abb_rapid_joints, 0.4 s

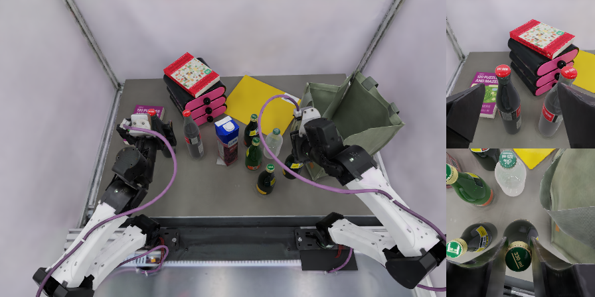R joints 32 54 61 -51 13 9, 235 -200 226, 71 18 -68, 27 -96 2, 28. L joints -30 36 39 1 -30 3, 281 244 327, 100 0 6, 0 -100 0, 85. Camera -172 13 959, 49 3 -87, 0 -100 -4
T_ROB_R: MoveAbsJ [31.5,54.5,61.4,-50.9,13.5,9.3], vmax, fine, tool0;
T_ROB_R: g_MoveTo 27.5;
T_ROB_L: MoveAbsJ [-30.5,35.6,39.4,0.9,-29.7,2.8], vmax, fine, tool0;
T_ROB_L: g_MoveTo 85.4;

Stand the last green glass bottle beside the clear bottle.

T_ROB_R: MoveAbsJ [30.4,53.7,51.3,-34.9,12.5,8.3], vmax, fine, tool0;
T_ROB_R: g_MoveTo 0.0;
T_ROB_L: g_MoveTo 86.0;
